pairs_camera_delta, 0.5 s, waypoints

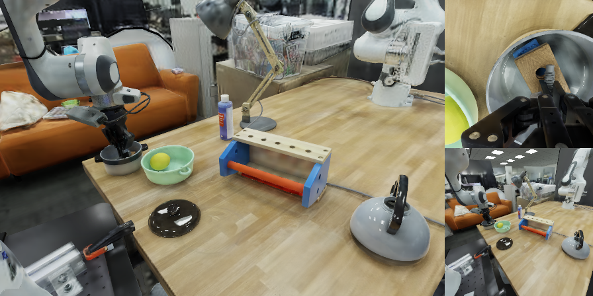R -313 21 843, 6 88 48, -82 -23 52, 10. Camera 446, -5 -88 -48

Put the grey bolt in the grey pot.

position x=+0 y=+1 z=-1 grip=+22
